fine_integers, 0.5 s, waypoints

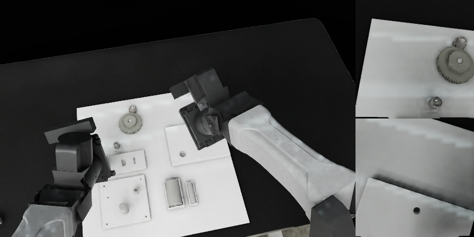R 421 -128 62, 40 12 -91, 28 -96 0, 27. L 423 119 49, 70 -13 -70, -2 -99 17, 7. Camera 145 -1 763, 44 -10 -89, -22 -98 0
42120,-12796,6215,-29795,-4255,-6549,2725,42329,11874,4940,27533,615,11340,725

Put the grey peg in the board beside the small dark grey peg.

42117,-12796,6206,-29804,-4268,-6521,2703,42119,11509,4790,27640,569,11286,0
